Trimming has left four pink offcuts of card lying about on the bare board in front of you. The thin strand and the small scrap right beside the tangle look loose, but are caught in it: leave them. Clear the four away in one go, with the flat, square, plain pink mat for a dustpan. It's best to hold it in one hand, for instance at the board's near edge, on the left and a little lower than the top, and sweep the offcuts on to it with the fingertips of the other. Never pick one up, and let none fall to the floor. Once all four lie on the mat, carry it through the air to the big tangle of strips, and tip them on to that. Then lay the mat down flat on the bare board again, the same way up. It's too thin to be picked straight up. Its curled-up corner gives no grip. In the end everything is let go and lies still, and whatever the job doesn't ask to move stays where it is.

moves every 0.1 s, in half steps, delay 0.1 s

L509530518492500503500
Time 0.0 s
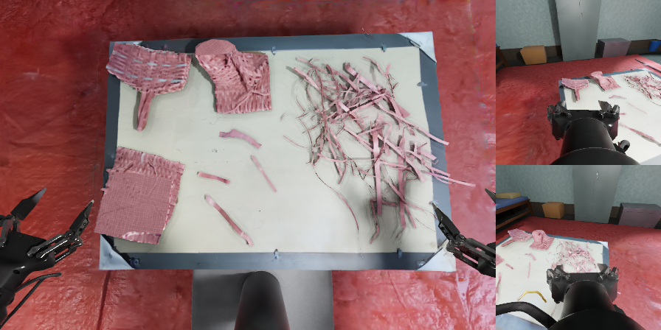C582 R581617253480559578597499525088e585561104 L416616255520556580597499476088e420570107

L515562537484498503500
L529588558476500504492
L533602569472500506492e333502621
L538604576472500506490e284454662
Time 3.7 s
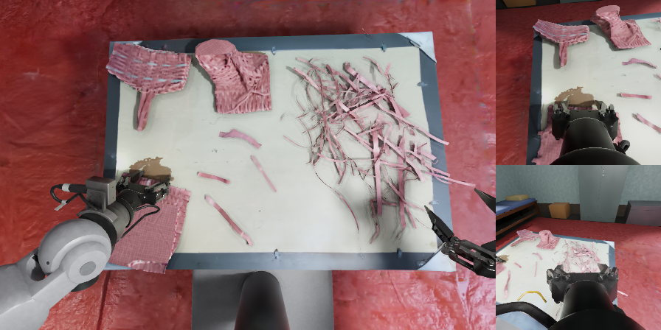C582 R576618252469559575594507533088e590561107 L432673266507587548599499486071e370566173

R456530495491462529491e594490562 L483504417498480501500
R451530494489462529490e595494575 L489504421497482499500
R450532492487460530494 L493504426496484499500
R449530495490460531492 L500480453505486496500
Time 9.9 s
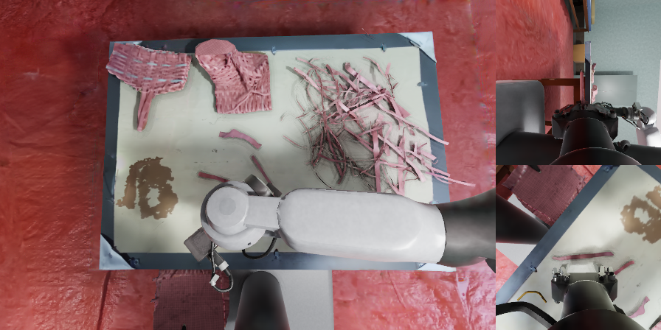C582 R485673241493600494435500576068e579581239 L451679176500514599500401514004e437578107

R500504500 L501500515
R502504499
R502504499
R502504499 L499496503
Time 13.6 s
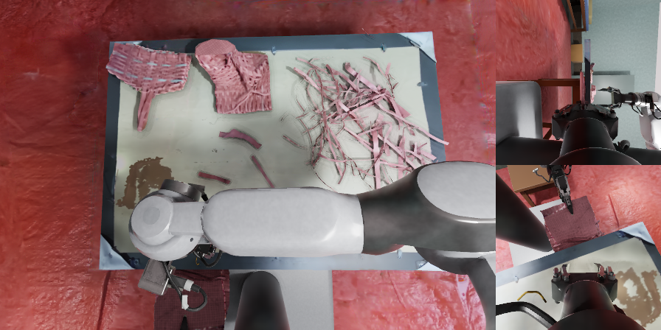C582 R461667226491597476405499531063e557580245 L452679180499512599500401512004e438580109

R529496621511494496495
R529494623511496496500e502444535
R531494623513496495495e500442536
R532494626513494495500
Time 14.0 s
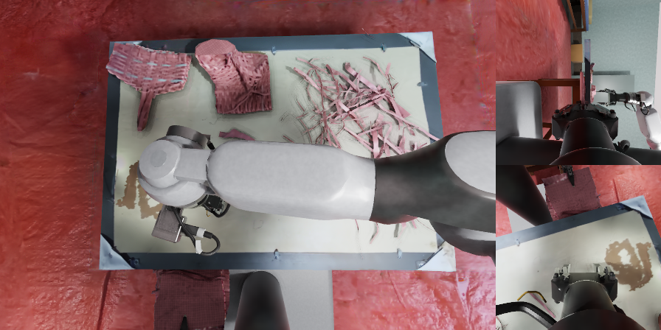C582 R467667250494598483404499526058e558571251 L452679180499512599500401512004e438580109

R526496601509496497500
R519496582508498497500
R507496544
R500496517e498486507
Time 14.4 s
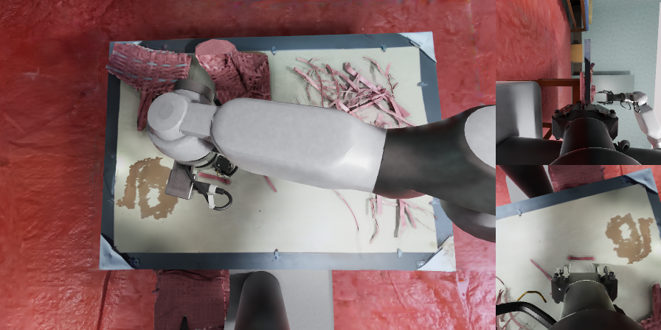C582 R472666268497599489403500523056e557565255 L452679180499512599500401512004e438580109

R496498501
hold
hold
hold
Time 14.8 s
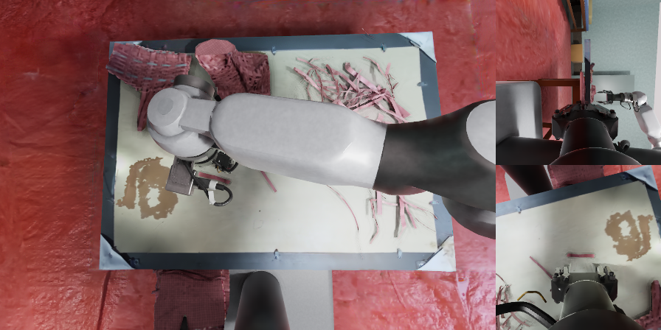C582 R472666269497599489403500523056e557564255 L452679180499512599500401512004e438580109

R503520501508500499500
R504542501516500497500
R505540485509498497500
R499526479
R494512472
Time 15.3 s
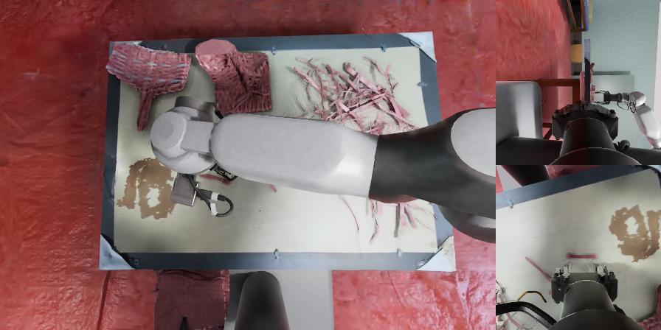C582 R473672269499600496403500523056e556566254 L452679180499512599500401512004e438580109

R492506458
R488502443500496500500
R487502439500494500500
R487502434500494500500
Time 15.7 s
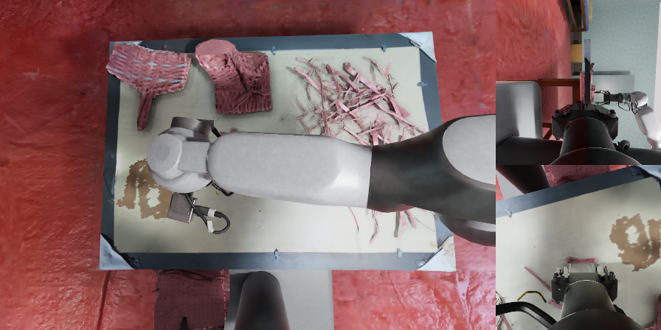C582 R471673261499600497403499522056e556568254 L452679180499512599500401512004e438580109

R488502436500494500500
R489502434
R490502436
R490502436
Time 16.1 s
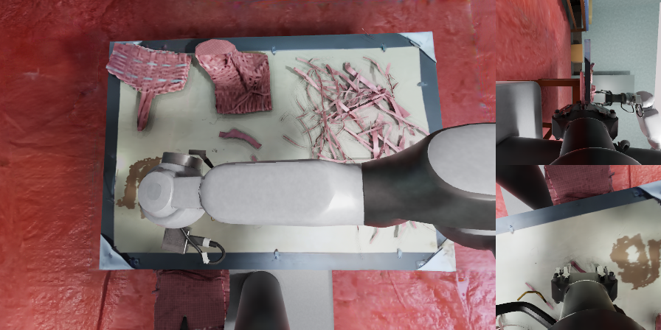C582 R468673249499600497402499520056e555570252 L452679180499512599500401512004e438580109

R487502434498500501500
R487500434498502501500
R488500436500504500500
R489502438500504500500
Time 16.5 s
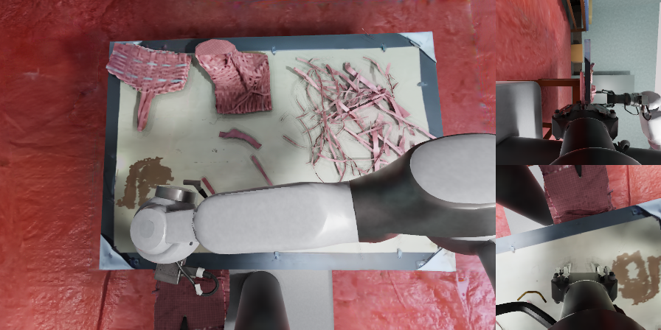C582 R466673237498600497402499522056e553573251 L452679180499512599500401512004e438580109

R489502440498504501500
R488502443494506500500
R485500441492506501500
R485500441490508501500
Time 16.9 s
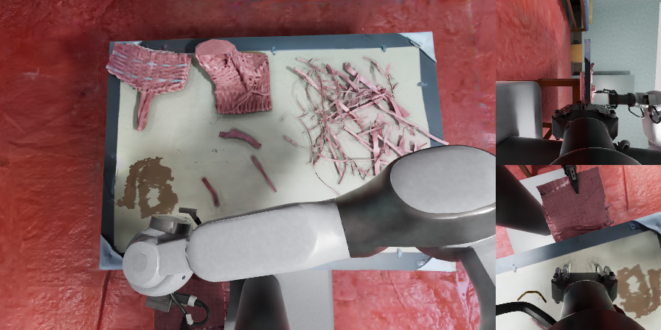C582 R463673226498600495404499526056e550577248 L452679180499512599500401512004e438580109

R485500440489510504500
R484500442489510504500
R481500441489510504500
R480500443487510505500
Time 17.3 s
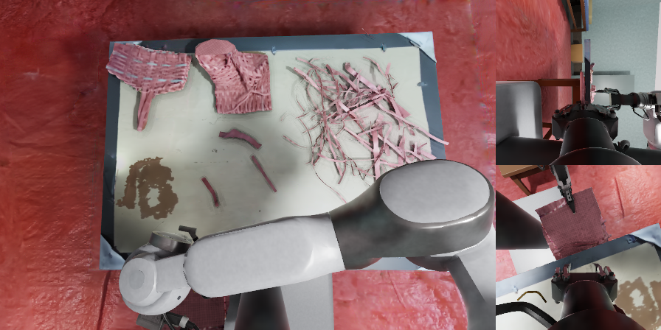C582 R460673215495599489406499533056e549581245 L452679180499512599500401512004e438580109

R479500442485508505500
R481500447483506506500e508536468
R483500451483502506500e509534467
R498482484483502506500
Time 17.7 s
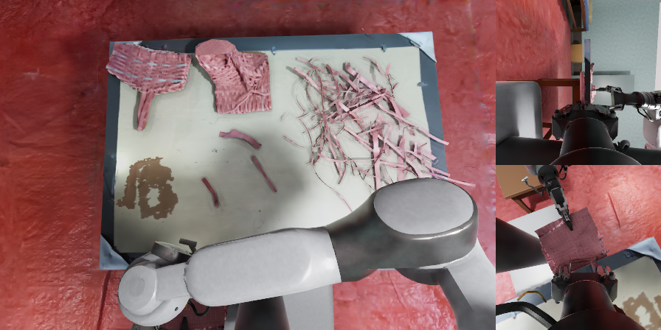C582 R455673204490597478407499538056e551586240 L452679180499512599500401512004e438580109

R511462513483504506500
R539470561494514502500
R559486583505520496500
R573496593508522493500
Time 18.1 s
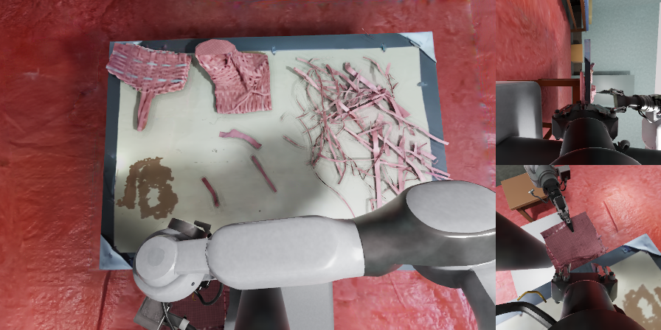C582 R460668209487595472410500544056e559586240 L452679180499512599500401512004e438580109

R572494593507522495500
R573494597507524495500e572460512
R573492597509524495500e568458512
R574494599509522495500
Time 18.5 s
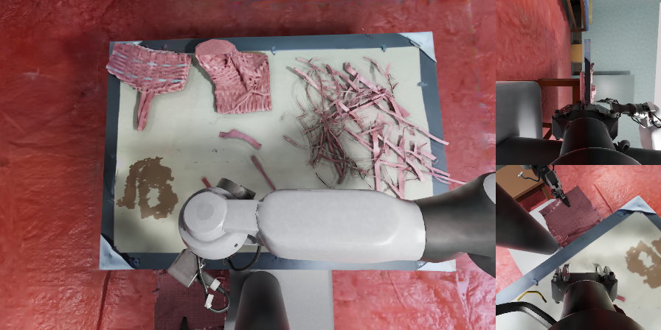C582 R476668229487597479419501558056e574580241 L452679180499512599500401512004e438580109

R572494595509524495500
R574494599508524493500
R573494597508524493500
R575496598509524495500
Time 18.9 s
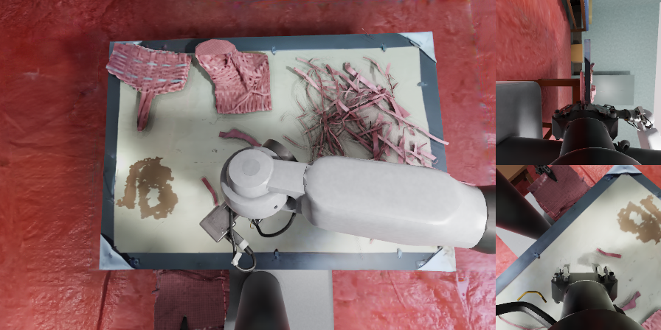C582 R491667248488598487430501571056e586574241 L452679180499512599500401512004e438580109

R575496598507524495500
R564496583507520495500
R549496567505516496500
R525500534501508497500
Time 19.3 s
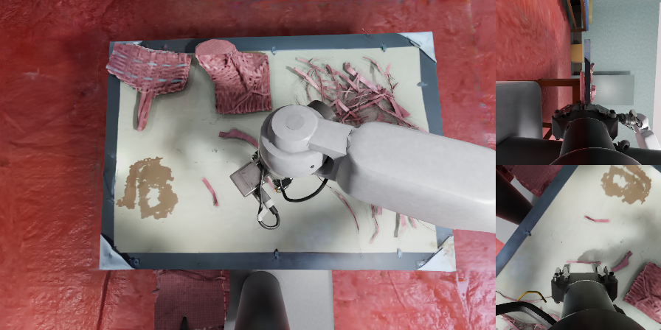C582 R504666266490599494441499581056e593569240 L452679180499512599500401512004e438580109

R509500514
hold
hold
R476500492500496500500
R453500487500492500500
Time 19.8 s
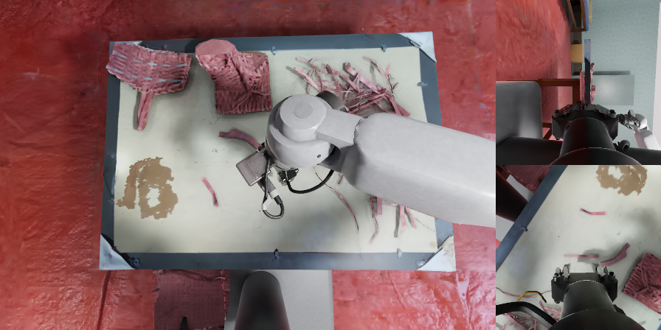C582 R506666269491599494443500582056e593569240 L452679180499512599500401512004e438580109

R424500478500488500500
R411500477502488499500
R401500474502486499495
R407502476500486500495
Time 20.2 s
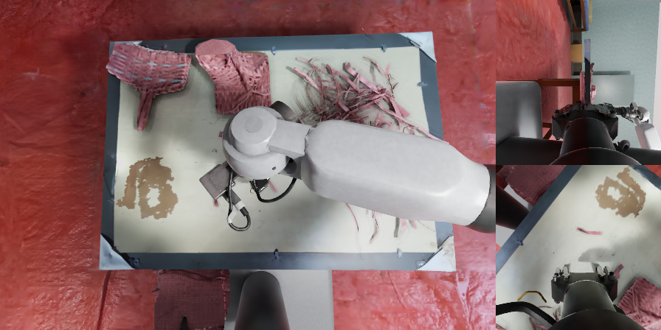C582 R489665264491599494436499577055e581571245 L452679180499512599500401512004e438580109

R426502484500490500500
R447502487501492497500
R475504496e471490513
R494502500e491490510
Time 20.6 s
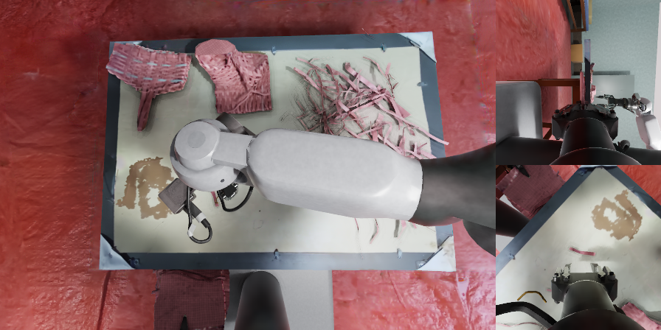C582 R475665260492599493431499572051e569573248 L452679180499512599500401512004e438580109

R506502506
hold
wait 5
R500524500505500496500
R500546500509502490500
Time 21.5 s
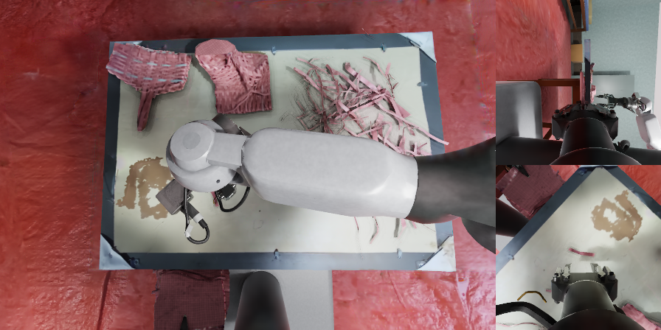C582 R475666261493600494431499572051e567572249 L452679180499512599500401512004e438580109

R494542489506500492500
R492526488
R481512483
R470506470
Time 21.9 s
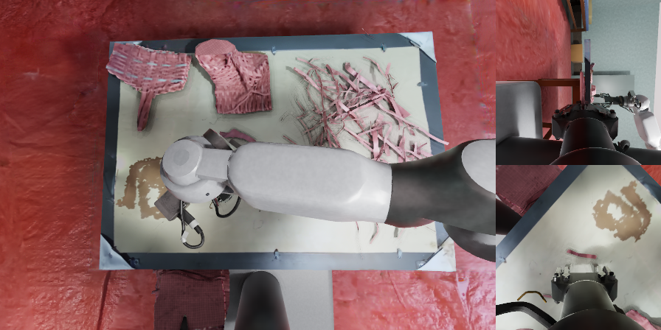C582 R474673259497600498431499572051e562574249 L452679180499512599500401512004e438580109

R463502462500482500500
R467502461500464500500
R471500460500454500500
R473500459502450499500
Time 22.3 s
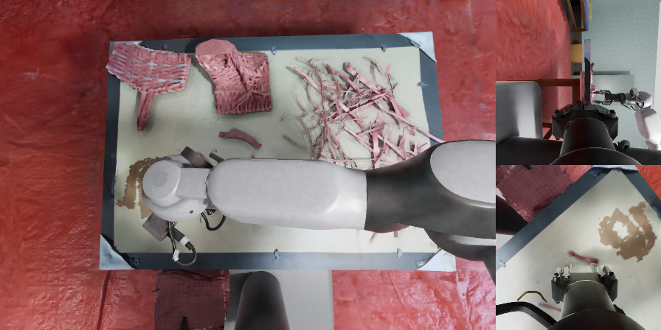C582 R467673252497600497420499560051e556575249 L452679180499512599500401512004e438580109

R474500450502452499500
R475500443500454500500
R481500441499462498500
R485500441499470498500
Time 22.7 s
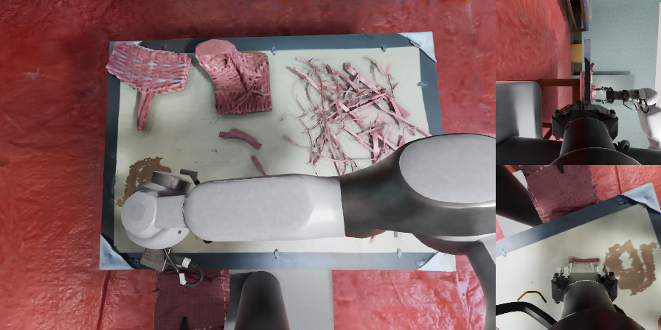C582 R462673242498600497405499530051e550574250 L452679180499512599500401512004e438580109

R485500435500480500500
R484500431498488501500
R485500429494492502500
R486502431491498503500e499546456
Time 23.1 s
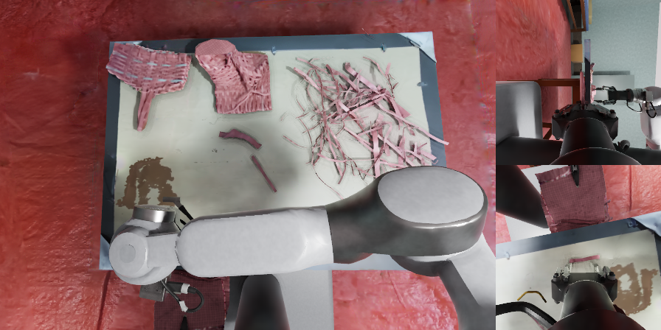C582 R460673232500600498401500517051e548583243 L452679180499512599500401512004e438580109

R500500500500500500500
R500500500
R505500537
R504500522
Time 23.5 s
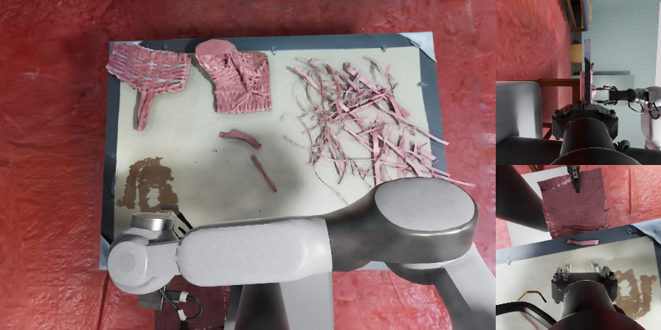C582 R459673230500600497401500516051e548586240 L452679180499512599500401512004e438580109

R500500506
R493500481
R487502464497498503500
R485500446489500506500e497508492
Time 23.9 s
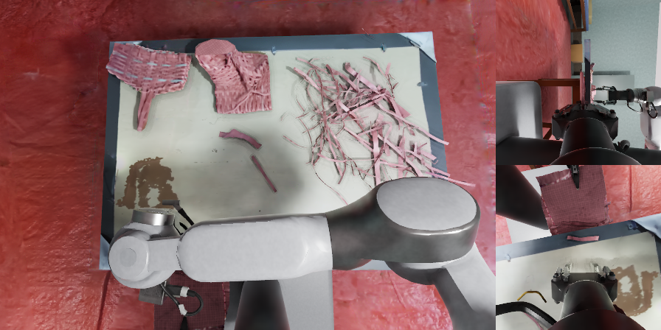C582 R459673230500600497401500517051e549587240 L452679180499512599500401512004e438580109

R489500446486502503500e499504496
R491500452486506503500
R488500449486510503500e498498501
R490500448488512502500e497496503
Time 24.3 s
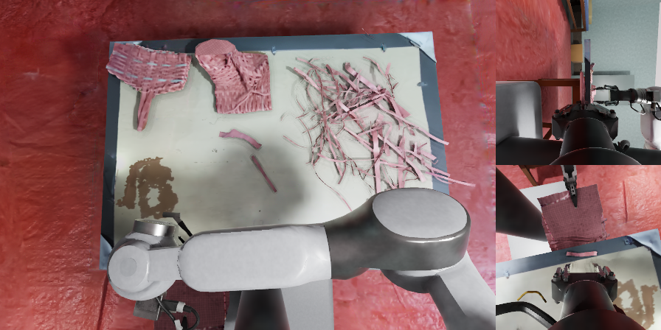C582 R457673219497599488402499520051e549590237 L452679180499512599500401512004e438580109

R490500453492514503500e496504495
R486500450492514503500
R485500446491512503500
R484500448483506506500
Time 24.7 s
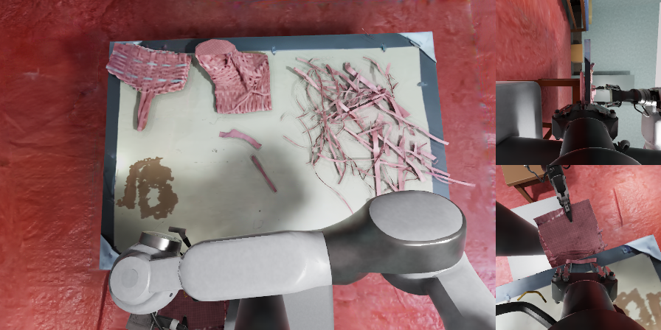C582 R455673210493598482405499530051e549590236 L452679180499512599500401512004e438580109

R484500450477502508500
R500482489479504506500e519490512
R512462517482506504500e530470532
R539470567498514501500
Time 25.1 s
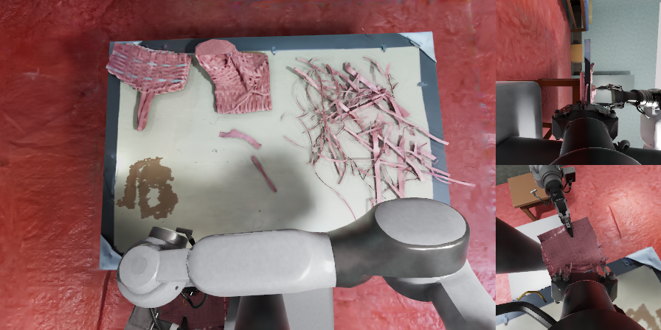C582 R454671203489594468406500533051e552592234 L452679180499512599500401512004e438580109

R562486584506520498500
R575494592509524495500
R573492593509526495500e575456524
R572492593509526495500e570450524
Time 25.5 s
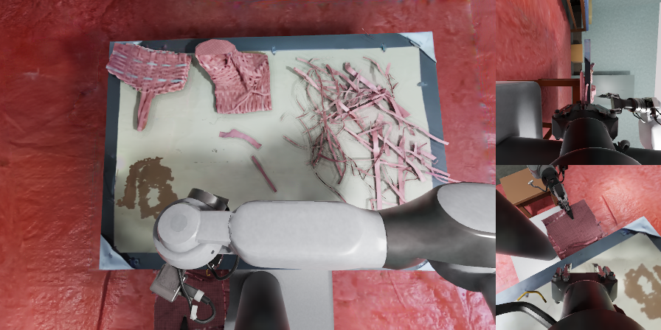C582 R465668218487595472411501545051e564587238 L452679180499512599500401512004e438580109

R578494600510524492500
R576494594511524494500
R574492595511526494500
R574492595509526495500
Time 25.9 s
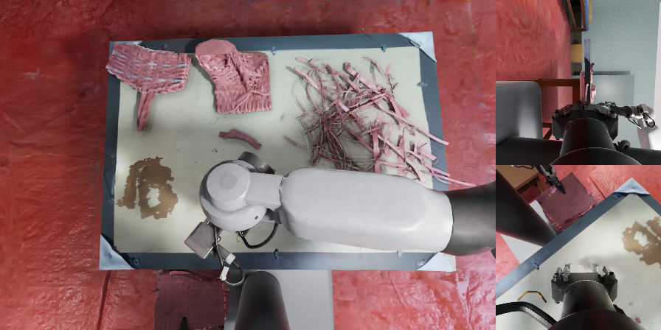C582 R483667240487597482422502563051e580577241 L452679180499512599500401512004e438580109

R575492596509526495500
R577494598510526492500e547464500
R575496596510526492500e540464500
R563496582509522495500
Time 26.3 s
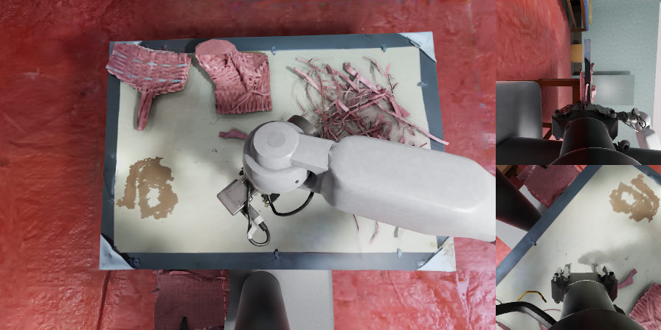C582 R499666259489599490436500577051e590572240 L452679180499512599500401512004e438580109

R552498562505518496500
R527498533504508499500
R507498514
hold
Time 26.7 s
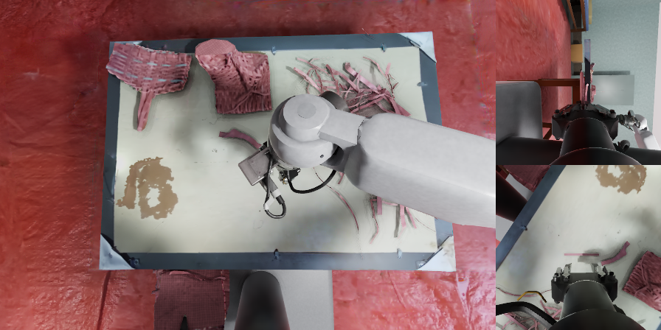C582 R507666269491599495444499583051e594569239 L452679180499512599500401512004e438580109

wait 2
R496522499504500494500
R492544496508500487500
R491542486503498490500
R492528488
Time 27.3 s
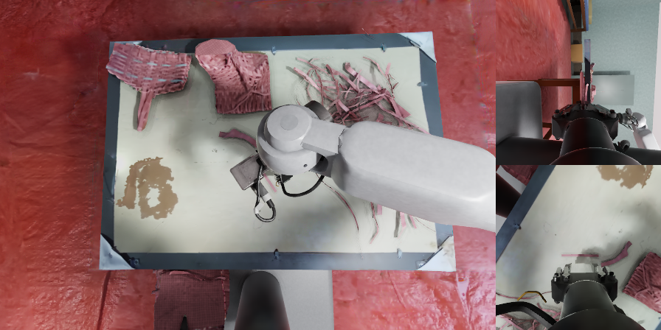C582 R506671269496600499443499582051e591570241 L452679180499512599500401512004e438580109

R483514487
R467508473
R454504461500492500500
R450502456500486500500
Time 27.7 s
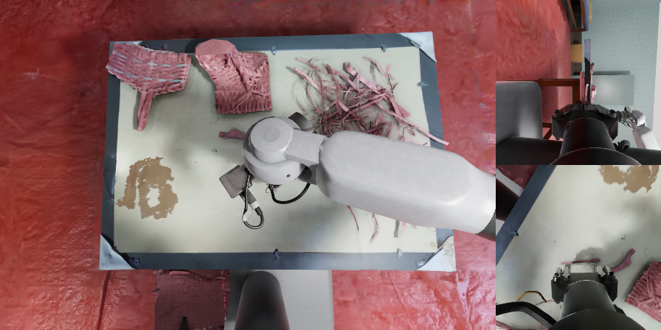C582 R501673266496600499443499582051e587573241 L452679180499512599500401512004e438580109

R449502452497484499500
R450504454497484499500
R452504455500486500500
R457502456500486500500
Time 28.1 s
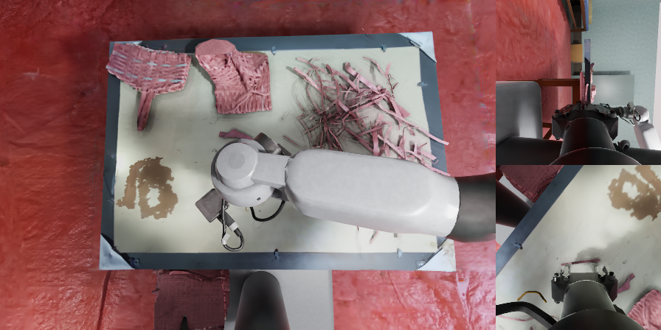C582 R490673258497600498434499575051e579575244 L452679180499512599500401512004e438580109

R456502448499484498500
R455504446499484498500
R457504445498484501500
R460504446498486501500
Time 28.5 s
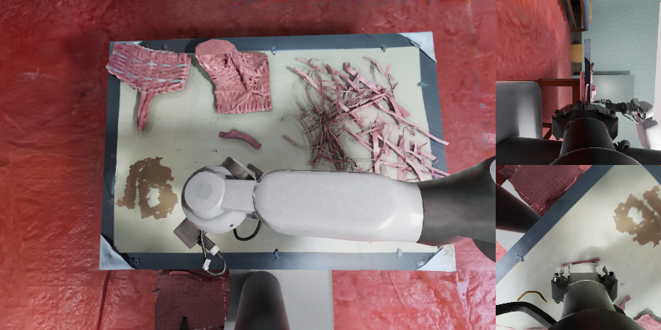C582 R481673249497600498426499568051e571576246 L452679180499512599500401512004e438580109

R461504444499486498500
R462504441499486498500
R464504441498484501500e463520492
R466504440498484501500e464522489
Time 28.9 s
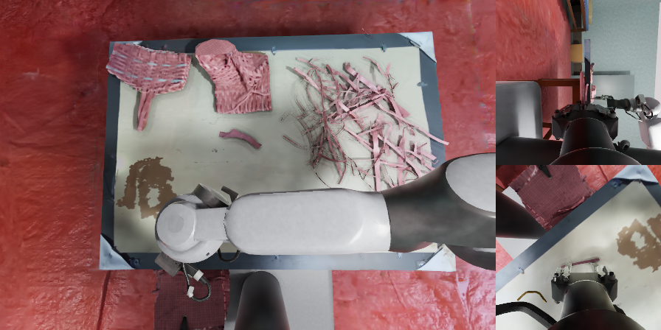C582 R472673239497600498420499560051e562578246 L452679180499512599500401512004e438580109

R468504441497488499500
R470502445497488499500
R472502451496488501500
R474504450492488503500
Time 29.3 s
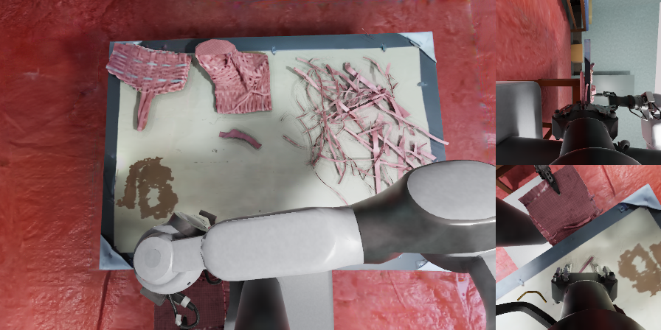C582 R465673228497600497414499552051e555581245 L452679180499512599500401512004e438580109

R476504449491488505500
R475502447491488505500e489524481
R478502444489488504500e486524479
R475500441489490504500
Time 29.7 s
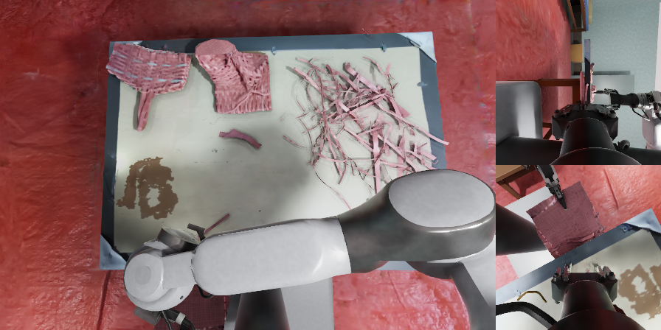C582 R460673218494599491410499544051e552584242 L452679180499512599500401512004e438580109

R477500447489492504500
R476500445485492505500
R480502450483496506500
R481502454483500506500
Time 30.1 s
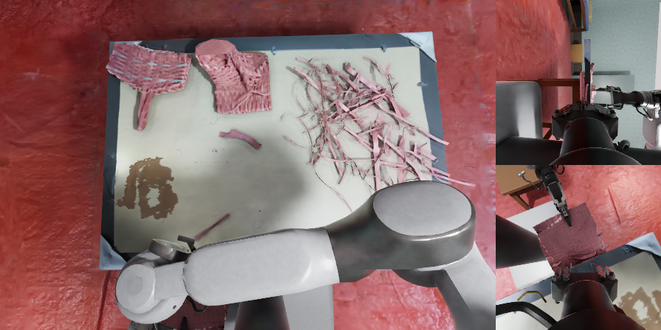C582 R456673208492598483408499538051e549587239 L452679180499512599500401512004e438580109

R495482485483502506500
R508462516483502506500
R524470574495500504500
R537486604504496501500
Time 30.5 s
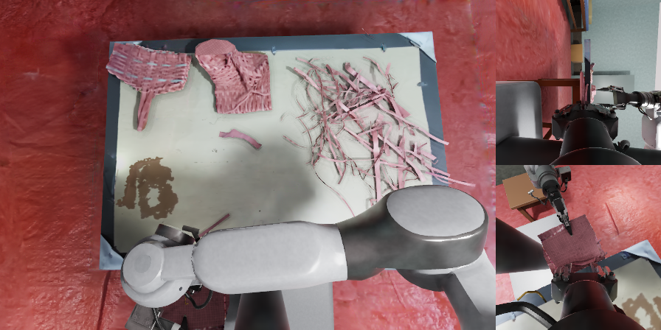C582 R455669206487595470407499538051e554587239 L452679180499512599500401512004e438580109

R546496622509498497500e531446544
R546498622509498495500e527442546
R547500626509498495500
R549500625509498495500
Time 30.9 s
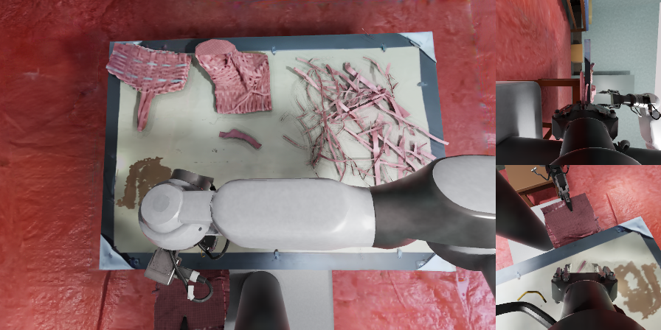C582 R464667229489596475406499534051e560578246 L452679180499512599500401512004e438580109

R549498625508500497500
R546496624508500497500
R546498624509500497500e510450528
R546496624509498497500e504448528
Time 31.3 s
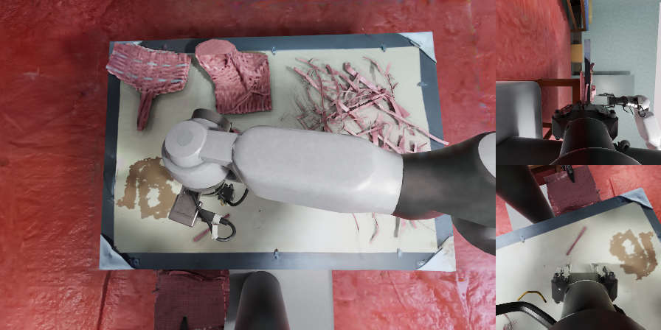C582 R473667254492598480405499532051e564571251 L452679180499512599500401512004e438580109

R552498628509498495500
R551500624507500495500
R548500623508500497500
R546498624509498497500
